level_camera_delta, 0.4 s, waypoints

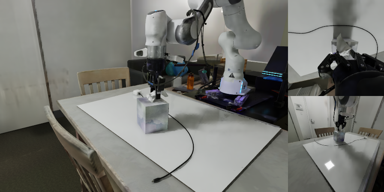R 51 266 791, 1 100 0, 35 -1 -94, 52. Camera 421, 0 32 95, 100 0 0

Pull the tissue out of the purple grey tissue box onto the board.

R502497503501500501460
